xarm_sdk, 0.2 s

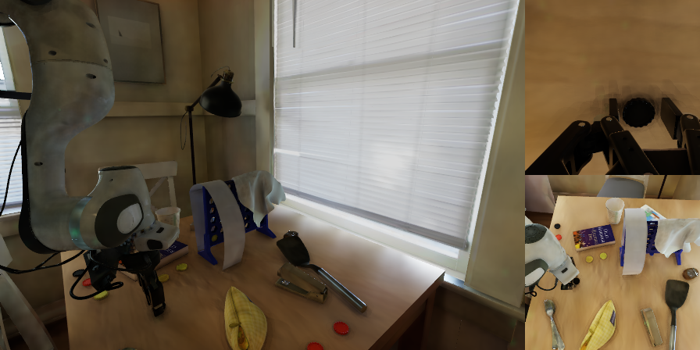R 383 52 15, 10 -1 -99, 11 99 0, 45. Camera 181 -517 461, 69 69 -23, 70 -71 -1
arm.set_servo_cartesian([382.6, 52.5, 15.0, -180.0, 5.9, 173.9])
arm.set_gripper_position(435)

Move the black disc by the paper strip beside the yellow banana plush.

arm.set_servo_cartesian([384.2, 52.7, 13.7, -179.9, 6.0, 173.5])
arm.set_gripper_position(432)
